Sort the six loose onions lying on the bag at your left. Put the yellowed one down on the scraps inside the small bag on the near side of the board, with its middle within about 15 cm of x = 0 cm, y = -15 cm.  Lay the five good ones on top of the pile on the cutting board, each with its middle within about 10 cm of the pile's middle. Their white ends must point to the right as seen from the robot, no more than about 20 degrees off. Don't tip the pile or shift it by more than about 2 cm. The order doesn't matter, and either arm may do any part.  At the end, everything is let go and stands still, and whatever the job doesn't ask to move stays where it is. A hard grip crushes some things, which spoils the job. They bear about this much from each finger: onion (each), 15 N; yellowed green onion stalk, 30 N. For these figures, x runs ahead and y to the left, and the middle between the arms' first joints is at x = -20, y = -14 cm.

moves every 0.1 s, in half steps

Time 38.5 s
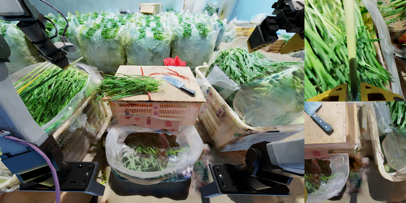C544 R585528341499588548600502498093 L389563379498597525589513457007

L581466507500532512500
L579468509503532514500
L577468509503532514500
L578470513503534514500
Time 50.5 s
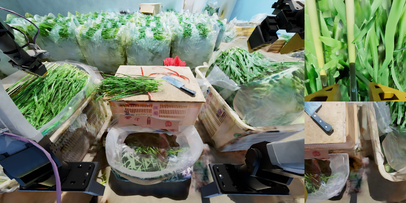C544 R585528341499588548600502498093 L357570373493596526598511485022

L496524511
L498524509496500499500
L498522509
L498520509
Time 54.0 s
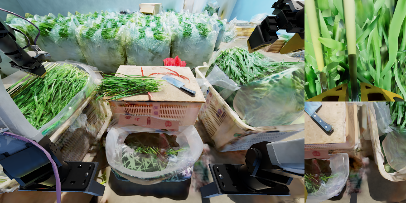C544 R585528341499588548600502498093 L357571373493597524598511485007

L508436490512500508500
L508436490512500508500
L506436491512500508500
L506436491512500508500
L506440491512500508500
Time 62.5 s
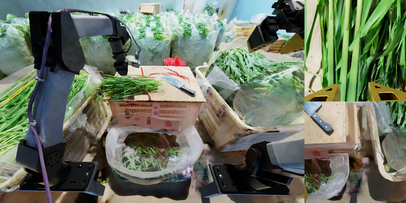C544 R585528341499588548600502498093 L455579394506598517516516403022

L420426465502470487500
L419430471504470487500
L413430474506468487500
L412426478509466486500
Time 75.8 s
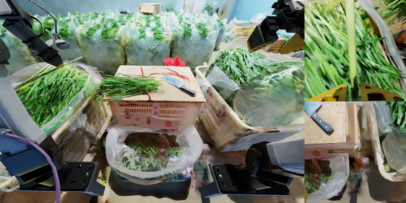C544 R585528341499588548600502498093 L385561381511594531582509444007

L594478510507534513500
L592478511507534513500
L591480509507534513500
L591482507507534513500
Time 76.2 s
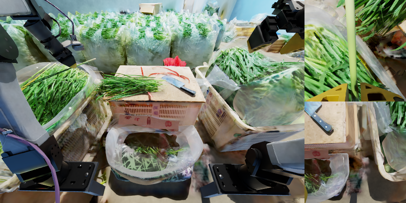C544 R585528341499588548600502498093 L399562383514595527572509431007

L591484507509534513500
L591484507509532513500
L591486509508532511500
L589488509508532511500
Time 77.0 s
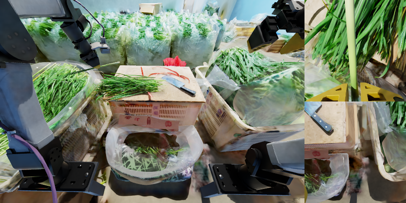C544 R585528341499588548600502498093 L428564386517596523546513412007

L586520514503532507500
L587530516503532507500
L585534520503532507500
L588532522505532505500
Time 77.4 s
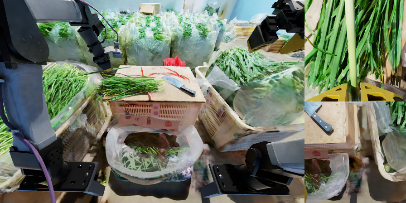C544 R585528341499588548600502498093 L442569386519596518531512406007

L588528523507532505500
L589526525509530502500
L588530523509530502500
L588534523509530502500
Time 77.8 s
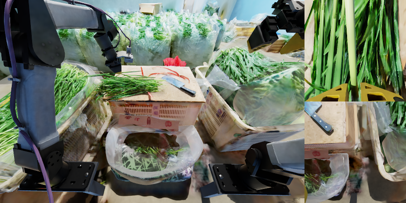C544 R585528341499588548600502498093 L454574389521597516518512402007

L586540522507528503500
L582540521506526501500
L560530517506520501500
L550526515508514500500
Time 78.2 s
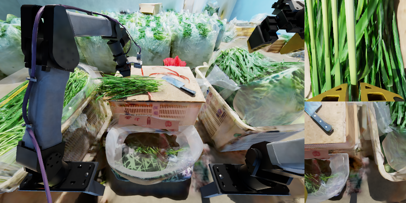C544 R585528341499588548600502498093 L464581390522597513507512401007

L543522514508508500500
L543522514508506498500
L541524510504506501500
L534528508
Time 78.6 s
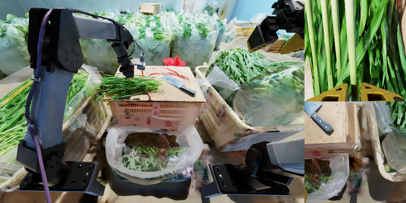C544 R585528341499588548600502498093 L469584391523596514504513401007

L528524507
L526518509
L526516507
L524516506
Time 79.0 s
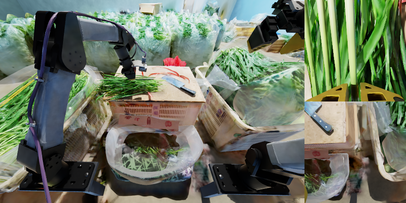C544 R585528341499588548600502498093 L471586392523596514503514401007

L524520506
L521524504
L519522502
L516518501
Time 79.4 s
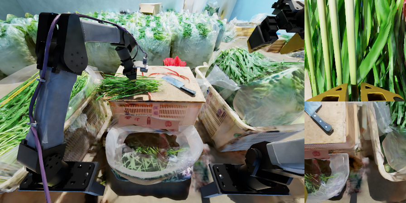C544 R585528341499588548600502498093 L472587393523596515503515401007

L514516499
L512514498
L512514498500498502516
L509514496500500502516
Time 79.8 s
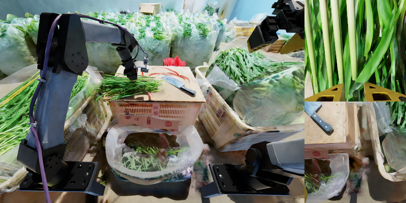C544 R585528341499588548600502498093 L473587393523596516504516401017

L505514495498500502509
L500510498
L498504500
hold
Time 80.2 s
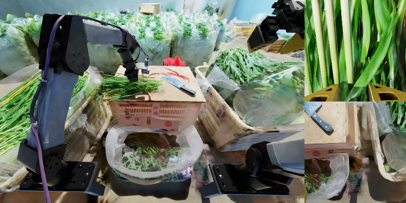C544 R585528341499588548600502498093 L474589393522596515503515401022

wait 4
L491480496
L484462493
L450434485500490500500
L422408479502482498500
L401396474502474498500
L390390471504468497500
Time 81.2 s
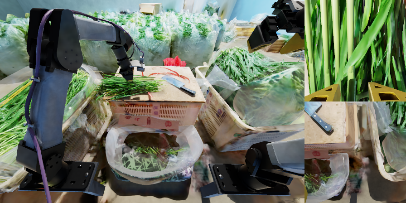C544 R585528341499588548600502498093 L465584392521596517511514402022

L400398469504468497500
L407418463502470498500
L409432463500470498500
L407438463498468498500
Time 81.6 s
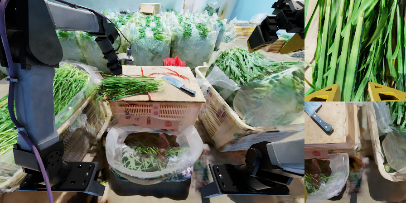C544 R585528341499588548600502498093 L451576390519596520527515405022

L403436464500466500500
L403434464502466500500
L405436462502466498500
L405438462502466498500
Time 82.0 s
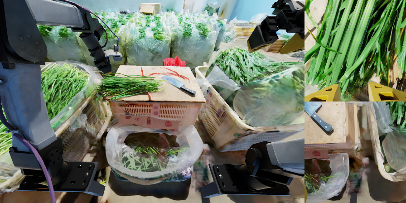C544 R585528341499588548600502498093 L436572388515596523543515411022

L405442462502464498500
L407446461502466498500
L407446461502466500500
L407448461502466500500
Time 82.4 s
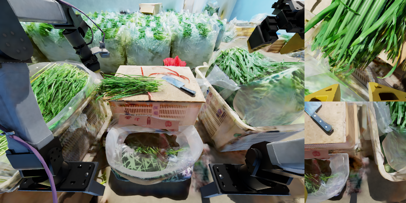C544 R585528341499588548600502498093 L421569386511596526558515420022

L408448459502466500500
L410450458502466500500
L410450458502464500500
L413450460502466500500
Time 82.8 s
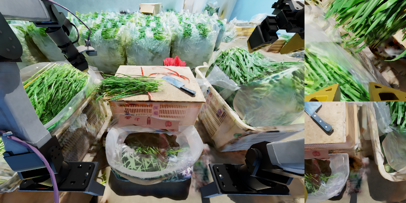C544 R585528341499588548600502498093 L406567384506596526571514431022

L411450462504466499500
L410446465506466499500
L411444471506466501500
L409444473506466501500
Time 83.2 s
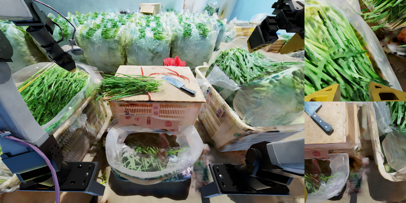C544 R585528341499588548600502498093 L391565380502596527583514445022

L411452475506466501500
L411464475502468500500
L411478475500468498500
L410486477498468498500
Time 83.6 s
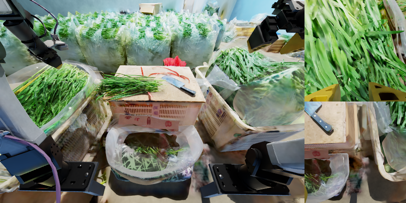C544 R585528341499588548600502498093 L377561379496595531590516460022

L411492475497468496500
L412492477497468496500
L410492477499470496500
L414492478500472498500
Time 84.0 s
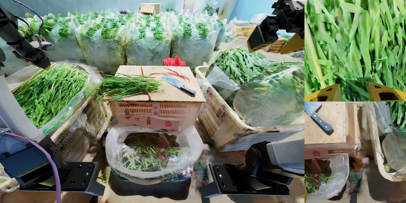C544 R585528341499588548600502498093 L362562378492595530596516475022

L443492479498480498500
L453492481498486498500
L462492483498492498500
L458492484
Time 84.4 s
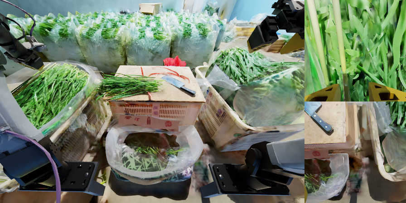C544 R585528341499588548600502498093 L353563377490595529597516482022

L457494480
L474492481
L482492483
L487490486
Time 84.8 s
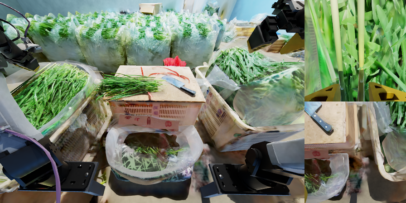C544 R585528341499588548600502498093 L349564376489595528598515485022

L485490487
L481492485
L482494483
L483494485
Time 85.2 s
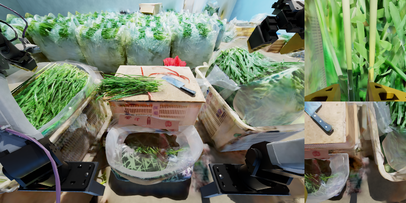C544 R585528341499588548600502498093 L345565376489595528598516486022

L489492486499504496500
L495492487499504496500
L499490486499506496500
L504488487499506496500
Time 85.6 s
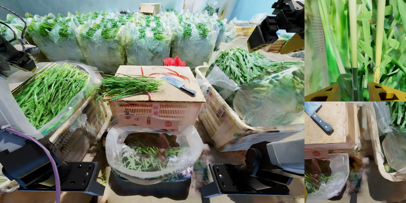C544 R585528341499588548600502498093 L344565376489595528598516485022

L502488487501506496500
L502488487
L502490489
L505490495
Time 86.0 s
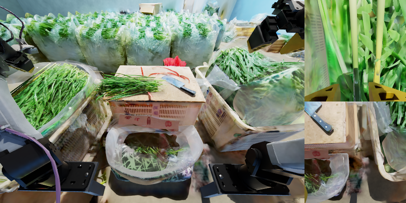C544 R585528341499588548600502498093 L343565374490596527598515484022

L506492501
L507496503
L505496503
L502496502
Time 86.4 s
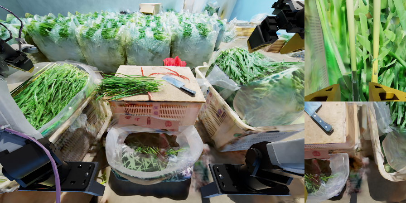C544 R585528341499588548600502498093 L344564375492596528598514483022

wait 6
L498512500498498500500
L496524501496496499500
L494534501495496497500
L496536499493496495500
L494540501493496495500
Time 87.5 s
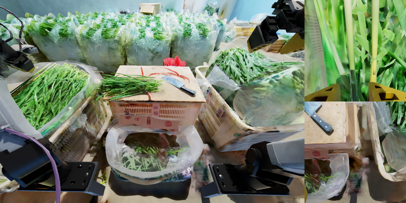C544 R585528341499588548600502498093 L344565374492596527598513483022

L493544503493496495500
L493548503493496495500
L493544503493496495500
L493542505493496495500
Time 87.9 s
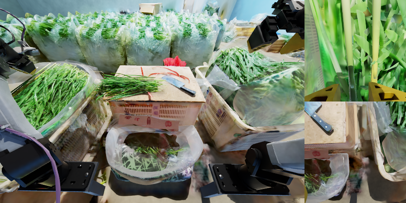C544 R585528341499588548600502498093 L344568375494596526598511483022

L491546506493496495500
L491540506495496497500
L493530505
L493520503
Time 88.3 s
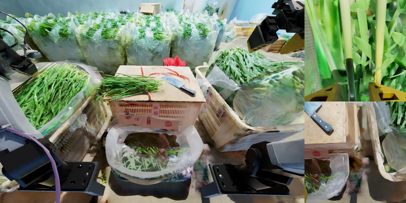C544 R585528341499588548600502498093 L344571375495597524598509483022

L494522503
L494522503
L494522503
L494520503
L493516503
L493512503
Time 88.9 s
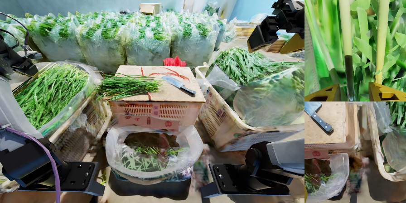C544 R585528341499588548600502498093 L344572375495597524598509484022

L494510501
L496510501
L498510500
L498508498
L498508498
L498508498
L498508498
L498508498
L498508500
L498508500
L498508498
L498508498
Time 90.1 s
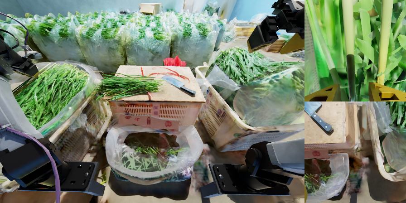C544 R585528341499588548600502498093 L343572375495597524598509484022

L498504498498500500485
L500502498498500500485
L504502497498500498494
L503502495
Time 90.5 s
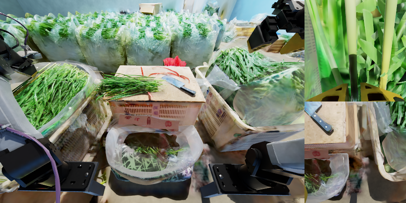C544 R585528341499588548600502498093 L343572375494597524598510485007

L503502495
L503502495
L503498495
L505492495500500500500
L506474491502500502500
L510454488505500505500
L511442486505500507500
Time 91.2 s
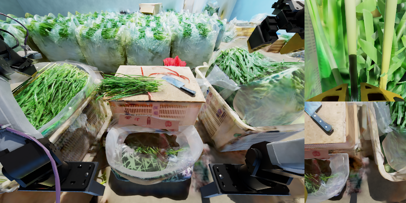C544 R585528341499588548600502498093 L343572375494597525598510485007

L513430483507500507500
L513428483507500507500
L513424483508500509500
L513424483510500508500
L511424486510500508500
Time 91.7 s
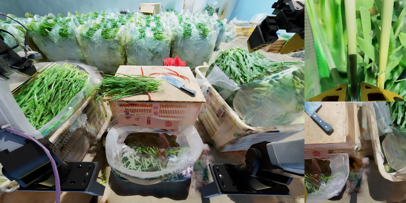C544 R585528341499588548600502498093 L344572375494597524598510484007

L511424486510500508500
L508422490510500510500
L508424490510500510500
L508424488510500510500
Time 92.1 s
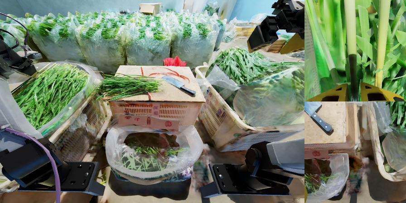C544 R585528341499588548600502498093 L344571375494597525598510485007

L508426490510500508500
L506440491507500507500
L505464493
L501486496
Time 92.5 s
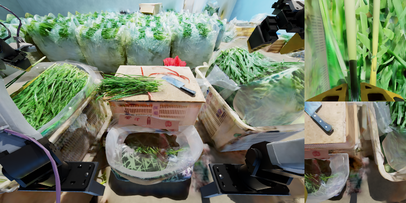C544 R585528341499588548600502498093 L344563374490595529598515485007

L502496498
hold
hold
hold
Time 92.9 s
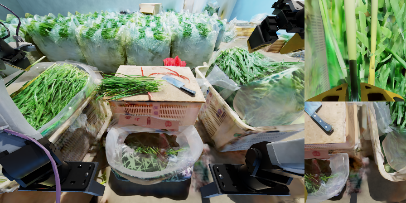C544 R585528341499588548600502498093 L345562373490595529598515485007

L498504502
L498504502
L498504502
L498506500
L498506500
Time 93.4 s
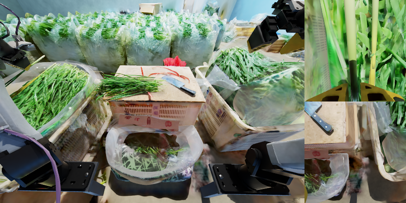C544 R585528341499588548600502498093 L344561374490595529598515485007

L500508500
L500508500
L512502500498504500500
L525498501498508500500
L549492501496514501500
L569480501496520501500
L591466509499528504500
